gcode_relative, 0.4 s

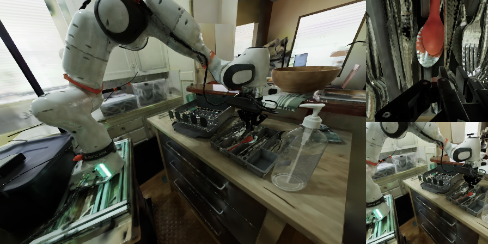R 694 -193 70, 12 3 -99, -16 99 1, 16. Camera 215 -554 383, 30 85 -43, 92 -38 -11

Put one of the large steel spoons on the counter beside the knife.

G91 G1 X1.4 Y-0.2 Z-12.2 A0.1 B0.1 C0.0 S16.3
